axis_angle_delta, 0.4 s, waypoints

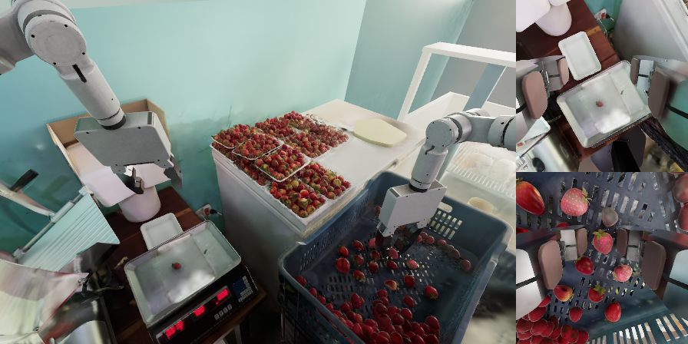R 553 -443 147, -2 -6 -100, 19 -98 6, 54. L 603 299 393, 37 5 -93, 14 -99 1, 100. Base. Camera 60 0 874, 78 1 -62, 1 -100 -1

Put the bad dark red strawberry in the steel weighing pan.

right position: -0.1 0.0 -0.4; gripper: 5.3
left gripper: 10.2
base: 0.0 0.0 0.0
